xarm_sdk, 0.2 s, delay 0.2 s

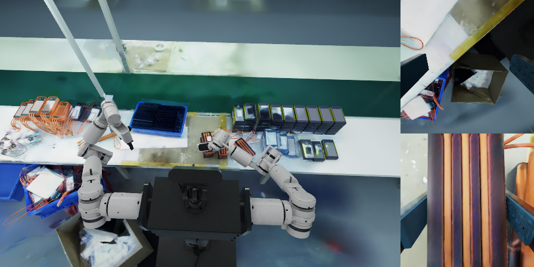R 505 -51 53, 50 9 -86, 20 -98 1, 67. L 404 424 235, -8 0 -100, -66 -75 5, 94. Camera -181 -25 1349, 51 2 -86, 4 -100 0
right.set_servo_cartesian([504.6, -51.5, 53.4, 179.6, -30.3, 11.6])
right.set_gripper_position(607)
left.set_servo_cartesian([404.0, 424.3, 234.6, 176.9, 3.3, -41.8])
left.set_gripper_position(850)

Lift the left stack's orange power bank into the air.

right.set_servo_cartesian([504.0, -52.0, 64.7, 179.5, -30.2, 11.6])
right.set_gripper_position(241)
left.set_servo_cartesian([405.0, 424.3, 236.6, 176.9, 3.3, -41.7])
